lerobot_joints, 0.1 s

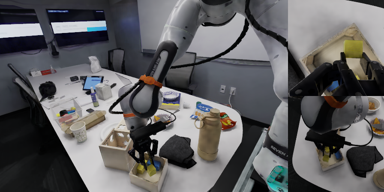R joints -13 39 38 -129 -14 141 47, 359 264 92, -40 10 -91, 22 98 1, 30. Camera 32 516 603, 71 -57 -42, -66 -75 -10
{"j1.pos": -12.5, "j2.pos": 38.5, "j3.pos": 38.1, "j4.pos": -129.1, "j5.pos": -13.8, "j6.pos": 140.8, "j7.pos": 46.8, "grip.pos": 35}

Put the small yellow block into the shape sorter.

{"j1.pos": -13.5, "j2.pos": 33.9, "j3.pos": 41.9, "j4.pos": -126.8, "j5.pos": -15.6, "j6.pos": 132.7, "j7.pos": 36.9, "grip.pos": 0}
